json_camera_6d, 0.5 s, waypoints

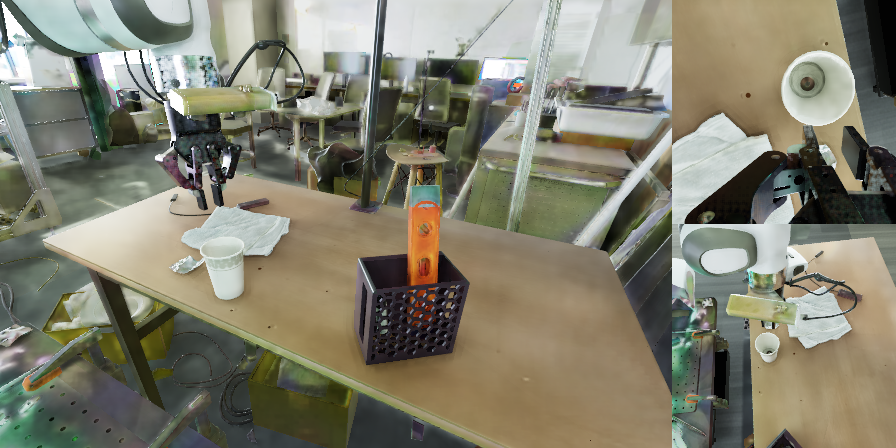R -213 -40 563, 4 92 39, -69 31 -66, 25. Camera 401, 2 -89 -45
{"arm": {"position": [-0.213, -0.040, 0.563], "rotation": [0.723, 0.247, -0.645, -0.690, 0.306, -0.656], "gripper": 0.025}}

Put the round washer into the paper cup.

{"arm": {"position": [-0.222, -0.049, 0.564], "rotation": [0.721, 0.279, -0.634, -0.692, 0.309, -0.652], "gripper": 0.025}}
